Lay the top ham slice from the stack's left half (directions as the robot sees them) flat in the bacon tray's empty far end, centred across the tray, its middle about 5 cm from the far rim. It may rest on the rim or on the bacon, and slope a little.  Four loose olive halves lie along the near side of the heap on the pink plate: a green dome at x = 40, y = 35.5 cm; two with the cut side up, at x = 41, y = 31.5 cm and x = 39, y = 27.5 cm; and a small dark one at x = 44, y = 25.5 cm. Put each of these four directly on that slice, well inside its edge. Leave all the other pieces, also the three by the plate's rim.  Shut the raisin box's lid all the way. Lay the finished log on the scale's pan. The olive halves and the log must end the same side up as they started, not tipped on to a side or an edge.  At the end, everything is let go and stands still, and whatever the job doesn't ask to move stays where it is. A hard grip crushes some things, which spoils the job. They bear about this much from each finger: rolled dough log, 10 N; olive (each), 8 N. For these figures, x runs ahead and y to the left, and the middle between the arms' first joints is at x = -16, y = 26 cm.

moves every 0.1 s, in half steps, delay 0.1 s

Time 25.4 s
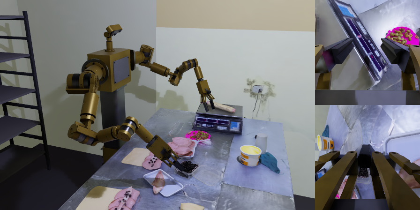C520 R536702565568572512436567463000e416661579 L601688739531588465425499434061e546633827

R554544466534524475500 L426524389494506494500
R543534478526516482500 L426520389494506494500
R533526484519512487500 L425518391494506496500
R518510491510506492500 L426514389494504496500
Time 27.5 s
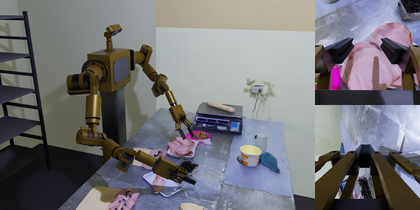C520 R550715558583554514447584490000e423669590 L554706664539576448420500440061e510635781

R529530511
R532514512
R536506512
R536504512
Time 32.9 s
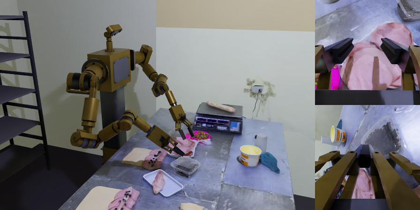C520 R538698601577564506444572459000e410676597 L554706664539576448420500440061e510635781

R498512535450454492500
R498512535450456492500
R500512534450458490500
R498512535449458489500
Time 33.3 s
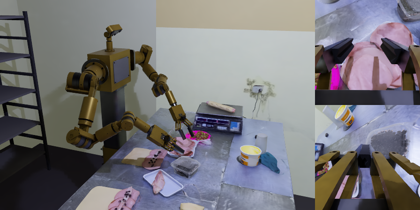C520 R538700609579561509470550419000e404672590 L554706664539576448420500440061e510635781

R496512536449456489500
R498512535450458490500
R500510534447458489500
R501508538447458489500
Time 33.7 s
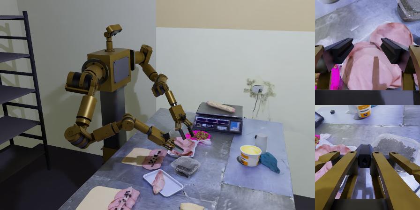C520 R538702617581558512504515401000e401668584 L554706664539576448420500440061e510635781

R500508536449460489500
R502504535448460485500
R500506536446460485500
R499506539448460487500
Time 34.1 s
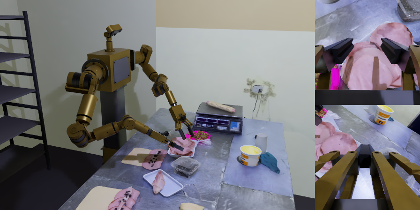C520 R539703625583555514533472410000e401663579 L554706664539576448420500440061e510635781

R502506542448462487500
R501510544448462487500
R502506542448462485500
R503508533447464483500
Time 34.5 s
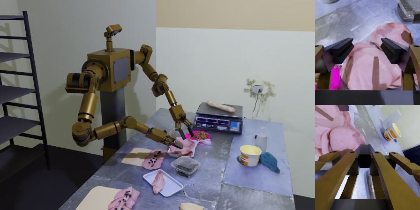C520 R539704634584552517551436443000e404661577 L554706664539576448420500440061e510635781

R503510533447464483500
R501512533447464483500
R503510531457470486500
R501510527464476488500
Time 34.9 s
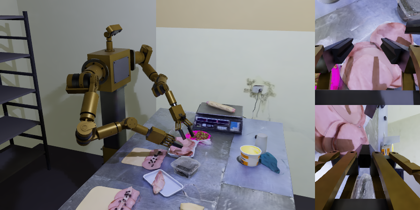C520 R539706641585548520551415488000e406659577 L554706664539576448420500440061e510635781

R501506521473482491500
R499506515481486494500
R501502508490492497500
hold
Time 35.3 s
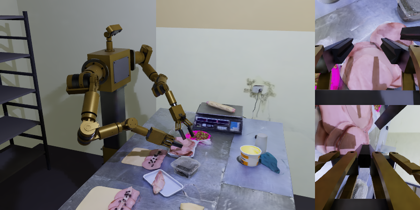C520 R539708645586547522545411510000e408659577 L554706664539576448420500440061e510635781

hold
hold
hold
R501510497 L500508500500500500460
R502520499 L500518500500500500460
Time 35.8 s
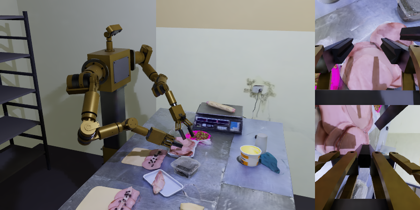C520 R540708645586546522545411511000e408659577 L554706664539576448420500440054e510635781

R498524501 L499524503500500500460
R498524501 L499524503500500500472
R498520501 L499524503500500500489e504494501
R498516501 L498522501e508490499
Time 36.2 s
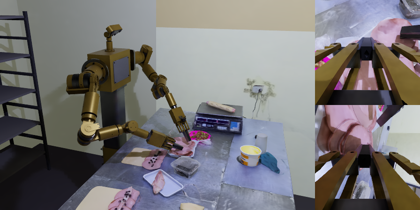C520 R540712644586546522545411511000e407660578 L553711664538576448420499440000e509637781

R500512500 L505516502
R500512500 L505510502
R498508501 L501510502
R498504501 L500510500
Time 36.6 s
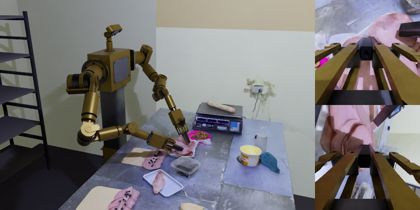C520 R541714644586546522544411511000e407661579 L553713663539576448420500440000e509636781

L500506500
Le506490498
Le506490498
L504498501
